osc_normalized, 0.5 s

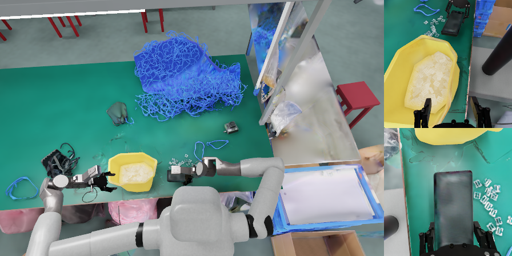R 327 38 73, 15 45 -88, 99 -12 11, 66. L 287 409 202, 16 -72 -67, -98 -22 0, 70. Camera -81 15 1359, 50 -3 -87, -7 -100 0

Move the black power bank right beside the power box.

[0.086, -0.450, -0.007, 0.003, -0.003, -0.299, 0.28, 0.000, 0.000, 0.000, 0.000, 0.000, 0.000, -1.00]
